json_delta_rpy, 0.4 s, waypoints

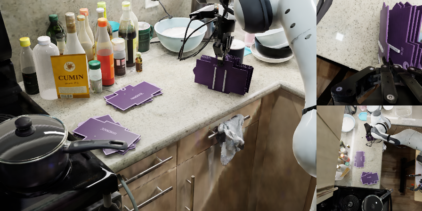R 651 -343 109, -4 10 -99, 37 -92 -11, 3. Camera -243 638 764, 66 -52 -54, -62 -78 0

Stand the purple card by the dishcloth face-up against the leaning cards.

{"arm": {"position": {"x": -1.7, "y": 0.7, "z": -0.1}, "rotation": {"roll": -0.1, "pitch": 0.0, "yaw": -0.2}, "grip": 0.18}}
